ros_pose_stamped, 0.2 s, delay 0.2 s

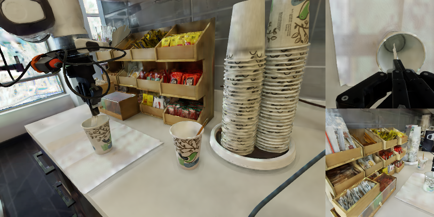R 407 -25 153, 1 -3 -100, -2 100 -3, 0. Camera 213 -511 335, 66 64 -39, 66 -74 -11
pose: {position: {x: 0.4070, y: -0.0253, z: 0.1525}, orientation: {x: -0.010, y: 1.000, z: -0.013, w: 0.002}}
gripper: {position: 0.0003}

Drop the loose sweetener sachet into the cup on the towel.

pose: {position: {x: 0.4098, y: -0.0152, z: 0.1131}, orientation: {x: -0.002, y: 1.000, z: 0.001, w: -0.001}}
gripper: {position: 0.0001}
